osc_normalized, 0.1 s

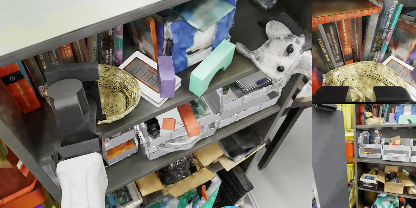R 534 199 500, 89 22 -40, 23 -97 -1, 5. Camera 146 0 1134, 53 6 -85, 11 -99 0

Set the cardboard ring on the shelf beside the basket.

[-0.072, 0.037, -0.005, -0.004, 0.009, 0.026, 1.00]
